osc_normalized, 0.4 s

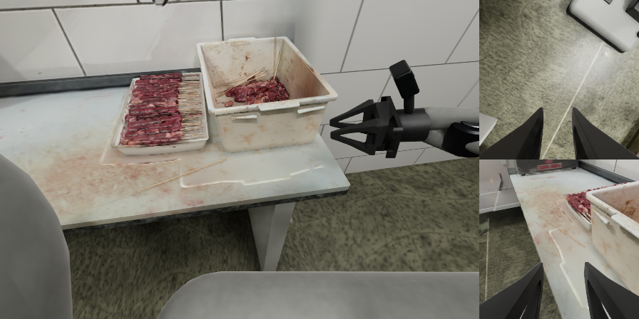R 413 -119 209, 22 95 -23, 97 -22 0, 36. L 149 463 110, 9 -14 -99, -84 -55 0, 25. Base. Camera 62 60 487, 70 1 -72, 0 -100 -1

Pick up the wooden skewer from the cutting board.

[0.000, 0.000, 0.000, 0.000, 0.000, 0.000, 0.22, 0.000, 0.000, 0.000, 0.000, 0.000, 0.000, 0.44, 0.105, -0.068, -0.015]
